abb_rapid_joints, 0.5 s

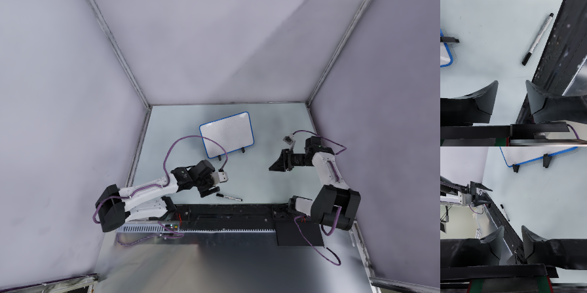R joints -13 70 45 -60 -62 -30, 189 -207 157, 25 85 -47, 45 -53 -71, 39. L joints -56 62 35 -34 7 18, 121 106 79, 18 -48 -86, -97 -25 -6, 65. Camera -159 26 948, 51 2 -86, 0 -100 -3
T_ROB_R: MoveAbsJ [-13.4,70.0,45.0,-60.4,-61.7,-30.2], vmax, fine, tool0;
T_ROB_R: g_MoveTo 39.0;
T_ROB_L: MoveAbsJ [-56.4,62.0,35.2,-33.7,6.5,18.0], vmax, fine, tool0;
T_ROB_L: g_MoveTo 65.0;

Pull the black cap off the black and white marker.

T_ROB_R: MoveAbsJ [-6.5,80.1,52.9,-78.1,-65.8,-51.8], vmax, fine, tool0;
T_ROB_R: g_MoveTo 36.1;
T_ROB_L: MoveAbsJ [-68.9,84.7,50.5,-39.8,10.2,31.5], vmax, fine, tool0;
T_ROB_L: g_MoveTo 33.6;
